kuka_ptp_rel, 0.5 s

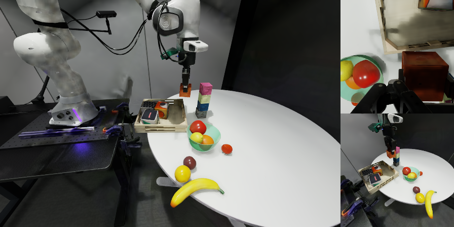R joints -8 8 2 -127 -1 137 12, 547 -56 228, 2 -1 -100, 28 96 0, 54. Camera 394 -641 478, 11 82 -56, 99 -13 0

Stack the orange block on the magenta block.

PTP_REL {A1 3.16, A2 15.21, A3 2.62, A4 25.05, A5 -2.19, A6 -8.78, A7 -2.65}
GRIP(13.6)
